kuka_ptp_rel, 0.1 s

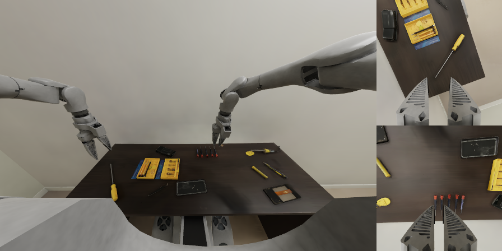R joints 27 -32 -131 -77 -13 46 45, 319 -172 120, 13 2 -99, -1 100 2, 26. L joints -49 68 157 -75 -12 -25 -68, 213 520 149, 0 0 -100, -93 36 0, 69. Base. Camera -239 23 592, 86 0 -50, 0 -100 0

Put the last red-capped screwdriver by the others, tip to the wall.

R: PTP_REL {A1 0.50, A2 -0.26, A3 -0.02, A4 -0.54, A5 0.22, A6 -0.09, A7 0.21}
R: GRIP(27.2)
L: GRIP(69.3)
